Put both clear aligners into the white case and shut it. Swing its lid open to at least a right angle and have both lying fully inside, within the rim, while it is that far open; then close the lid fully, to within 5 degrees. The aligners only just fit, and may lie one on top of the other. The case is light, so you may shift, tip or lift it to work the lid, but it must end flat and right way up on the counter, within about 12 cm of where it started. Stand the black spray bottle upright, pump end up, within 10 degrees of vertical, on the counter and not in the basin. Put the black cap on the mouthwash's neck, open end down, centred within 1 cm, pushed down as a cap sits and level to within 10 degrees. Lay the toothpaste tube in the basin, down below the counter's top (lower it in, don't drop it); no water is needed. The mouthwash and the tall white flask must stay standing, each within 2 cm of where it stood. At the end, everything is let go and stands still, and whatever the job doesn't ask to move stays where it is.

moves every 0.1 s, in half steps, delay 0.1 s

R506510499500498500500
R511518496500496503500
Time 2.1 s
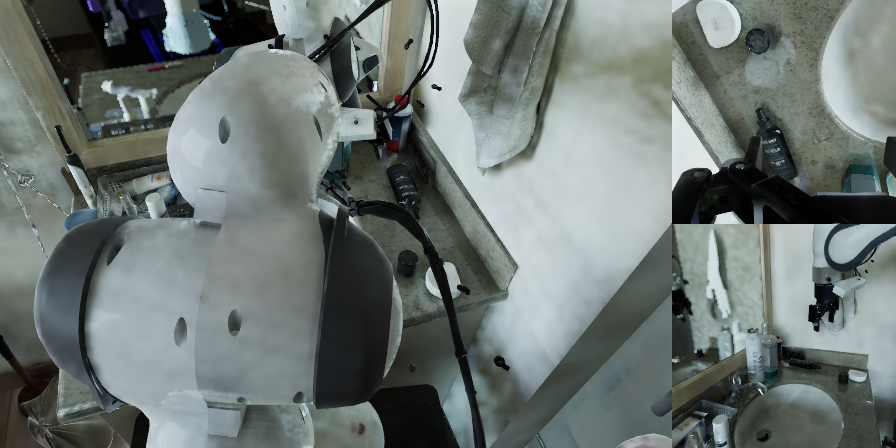C549 R510648418526596512404524517087e482567291

R526542493501490506480
R541562489501484508480
R541558489501486508483
R543564488501484511493
R540568488503482512500
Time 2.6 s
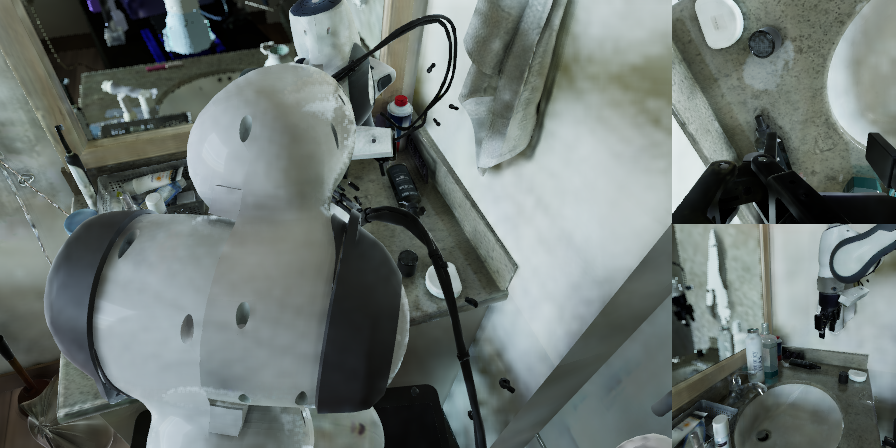C549 R516657416523597513403521511067e484567292

R541570487502482514500
R545576485502480514500
R547578486503480515500
R546576487504480514500
R547578489503480512500
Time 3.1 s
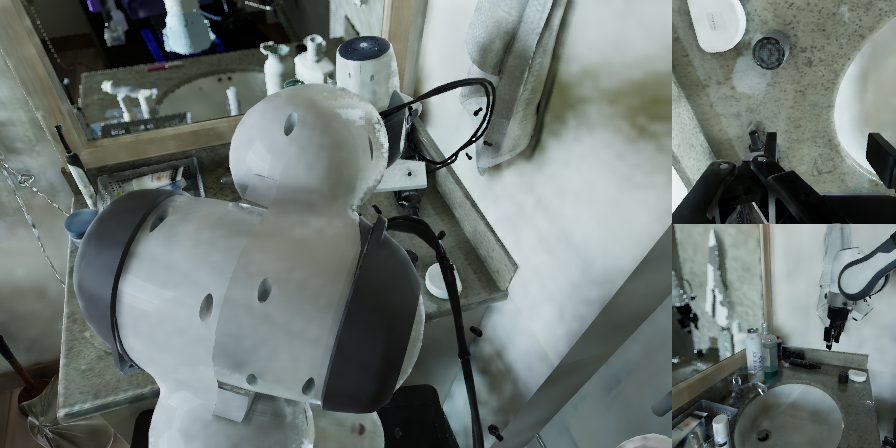C549 R524671413513598516401514500067e487567295

R547578489503480512500
R546576490503480512500
R545574492503480512500
R541568494503482510500
R535560497503484510500
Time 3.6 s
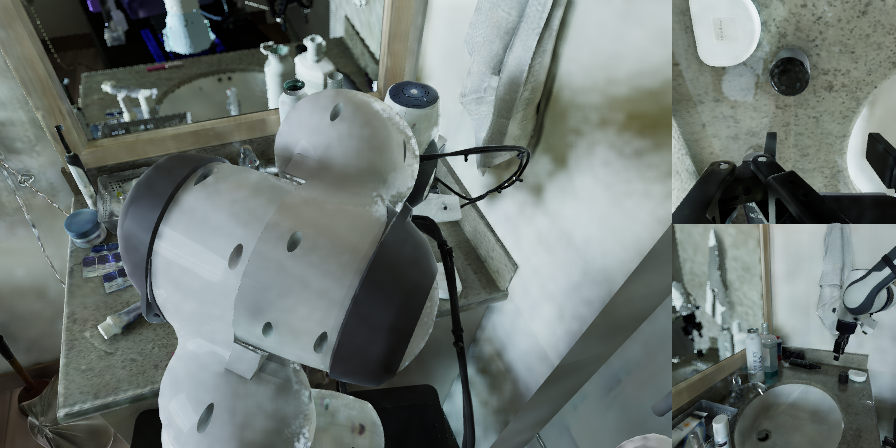C549 R533684410505598517401507490067e490567301

R528550499504486508500
R520536503503488505500
R518528504503490505500
R513522506502492504500
R513518506503492502500
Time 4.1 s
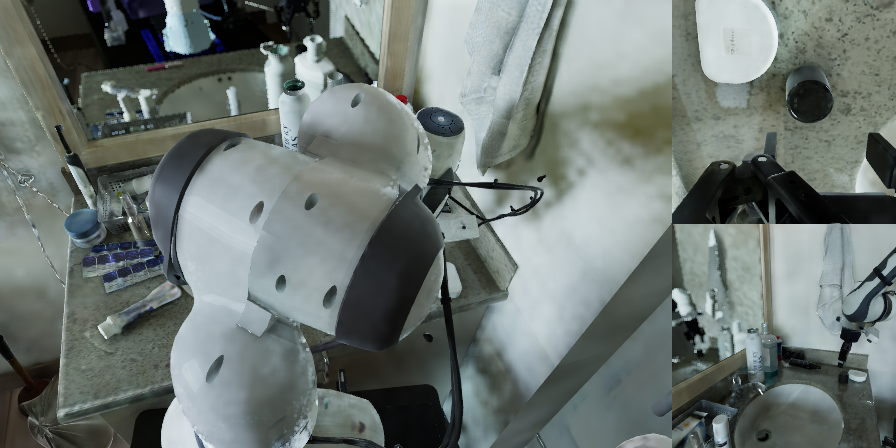C549 R537693408499598517402502483067e492567308

R515516507503494502500
R515514510503494502500
R515514510503494502500
R515514510503494502500
R513510510
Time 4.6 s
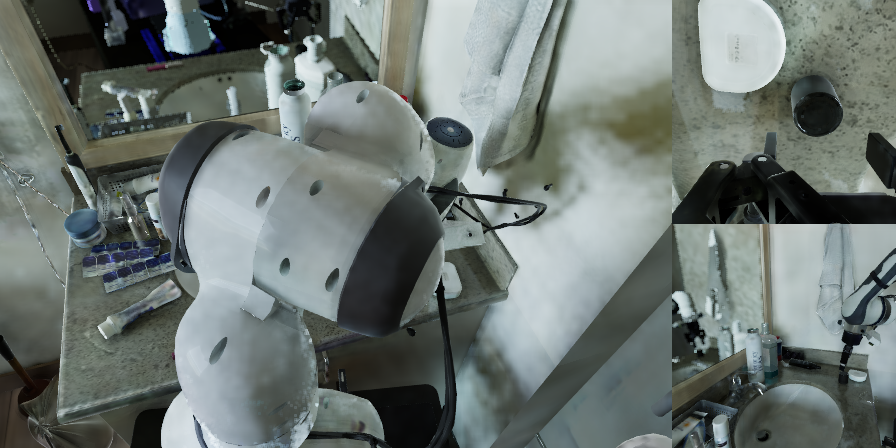C549 R539697407497598518402501480067e492568311

R511504511
R509500512
R507498513
R506496512
R506496512
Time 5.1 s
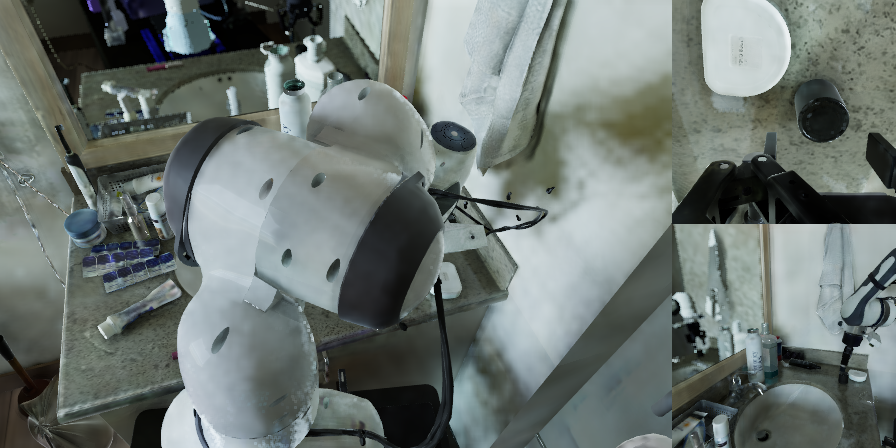C549 R540698407497598518402500479067e493568312

R505498509
R503498505
hold
hold
hold
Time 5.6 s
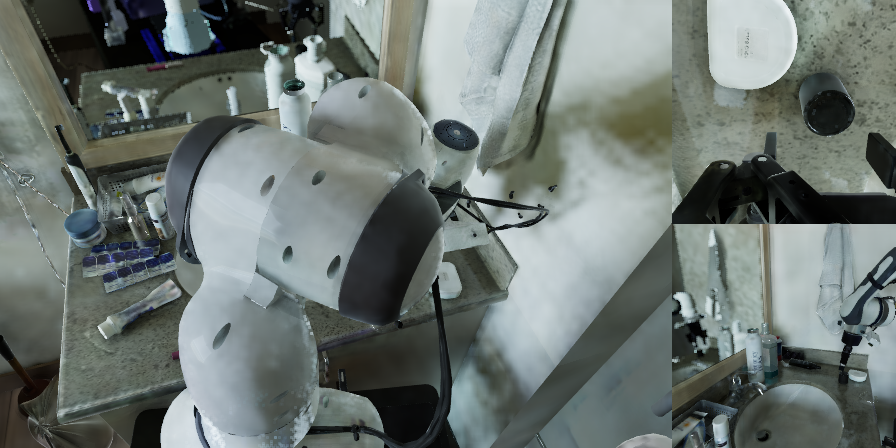C549 R541697408496598519402501478067e493568313

hold
R495506491
R486514482
R486528482
R486538482
R488540486
R491536488
R495532491
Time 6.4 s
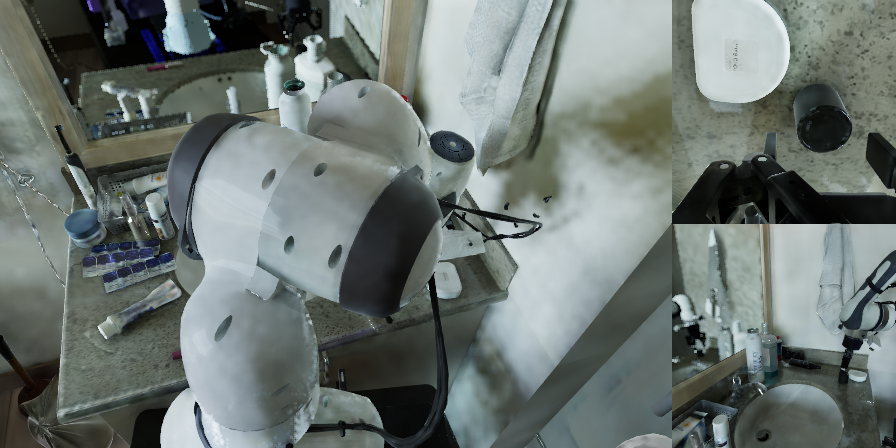C549 R539703406496598519402500478067e493569315

R495526493
R495524493
R495522493
R494522495
R494518495
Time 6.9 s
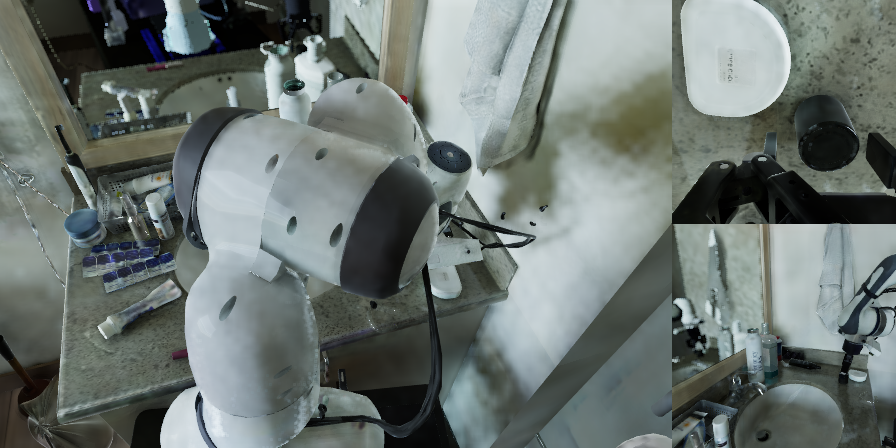C549 R540707406496598519402501478067e493570319

R494512495
R494508495
R492504497
R492502497
R492500497
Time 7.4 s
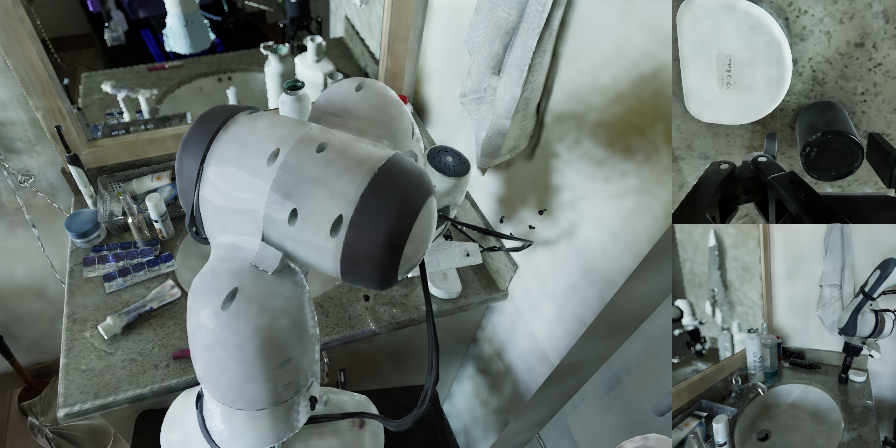C549 R540708406497598518402501478067e493570320

R492500497
R494500498
R497498498
R500496497
R501496498
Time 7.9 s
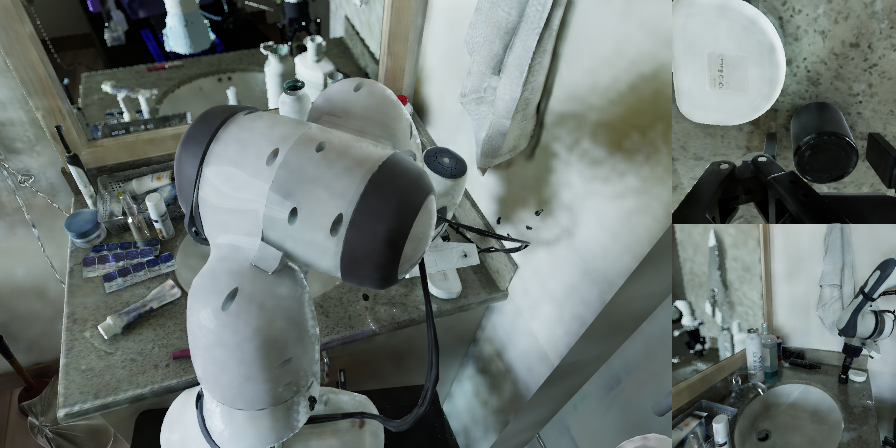C549 R539709406497598518402501478067e493570321

R501496498
R500496497
R498496499
R498496499
R498496499
hold
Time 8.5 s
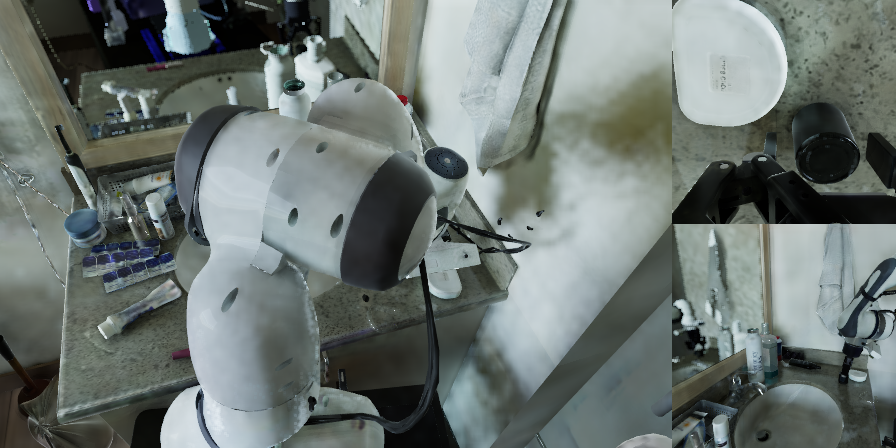C549 R539709406497598519402501478067e493570320

hold
hold
hold
hold
hold
R500500500500500500460
